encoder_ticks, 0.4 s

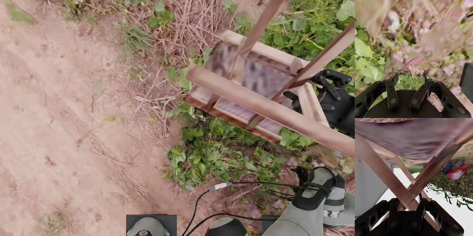R joints -4 -12 3 -139 111 114 49, 577 -110 595, 54 84 0, -84 54 0, 55. L joints -59 64 -21 -71 32 121 4, 227 -367 81, 8 15 -99, -100 7 -7, 76. Camera 487 145 1055, 3 3 -100, -1 -100 -3
2000,1906,2082,470,3310,3343,2601,55,1380,2771,1808,1237,2408,3427,2097,76

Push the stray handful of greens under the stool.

2000,1906,2082,470,3310,3343,2601,16,1370,2864,1810,1325,2399,3410,2112,76
